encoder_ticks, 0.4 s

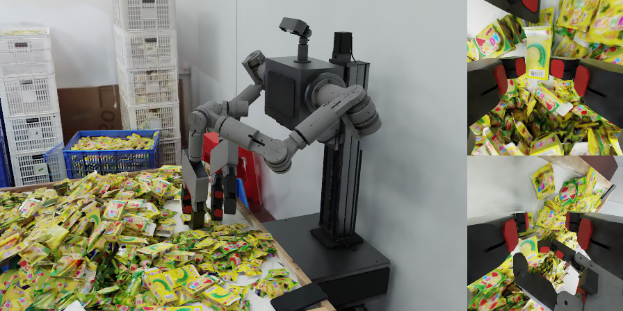R joints 145 -97 -143 -93 -135 -84 69, 386 143 56, 23 62 -75, -15 79 60, 105. L joints -144 -93 140 -69 -50 95 128, 503 130 32, -1 -26 -97, 4 96 -26, 29. Camera 903 1675 883, -32 -88 -34, -94 34 0
3699,945,418,986,516,1088,2832,105,410,995,3646,1268,1485,3123,3500,29

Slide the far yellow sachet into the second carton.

3699,945,418,986,516,1087,2832,106,414,1000,3649,1248,1483,3134,3486,20
